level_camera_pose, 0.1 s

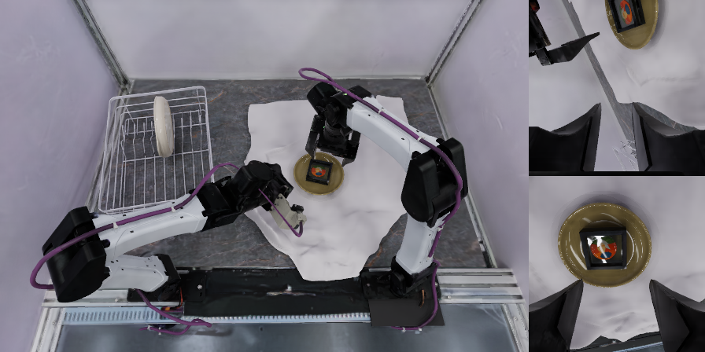R 177 774 492, 12 96 25, 95 -4 -31, 80. L 23 728 410, 60 58 55, -40 81 -43, 33. Camera 890, -1 87 49, 100 1 0
R544693373512596525595496469080 L506682353560558555460581457033

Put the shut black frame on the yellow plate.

R544690373510596526596498471080 L506682353560558555460581457034
